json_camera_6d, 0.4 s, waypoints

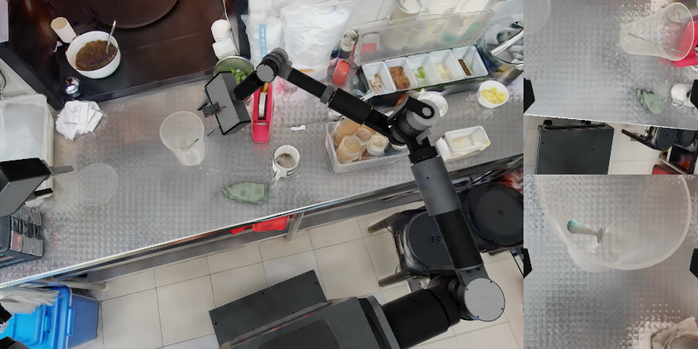R -169 -160 1053, -62 30 73, -37 -93 7, 81. L -482 14 820, 30 -15 94, 73 -59 -33, 82. Base. Camera 1157, 0 -36 -93
{"right": {"position": [-0.169, -0.160, 1.053], "rotation": [-0.696, 0.221, -0.683, -0.365, -0.928, 0.071], "gripper": 0.081}, "left": {"position": [-0.482, 0.014, 0.820], "rotation": [-0.609, -0.791, 0.065, 0.735, -0.593, -0.330], "gripper": 0.082}, "base": [0.000, 0.000, 0.000]}

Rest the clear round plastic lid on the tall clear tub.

{"right": {"position": [0.072, -0.167, 1.067], "rotation": [-0.590, 0.698, -0.406, -0.759, -0.651, -0.016], "gripper": 0.082}, "left": {"position": [-0.482, 0.014, 0.820], "rotation": [-0.608, -0.791, 0.064, 0.736, -0.592, -0.329], "gripper": 0.082}, "base": [0.000, 0.000, 0.000]}
